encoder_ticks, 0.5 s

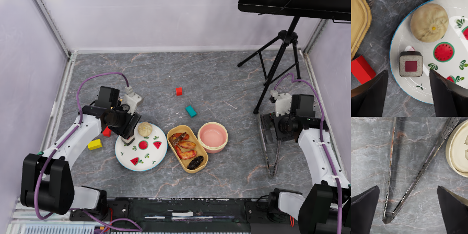R joints -9 66 46 -40 -7 -20, 254 -330 99, 50 5 -87, 22 -97 7, 84. L joints -12 78 51 -35 11 22, 284 226 85, 40 -28 -87, -59 -81 -2, 56. Camera -169 7 969, 49 3 -87, 1 -100 -3
1948,2804,2567,1591,1969,1819,84,1914,2937,2623,1651,2170,2298,56

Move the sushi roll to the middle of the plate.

1948,2804,2567,1591,1969,1819,84,1925,2932,2616,1631,2181,2316,57
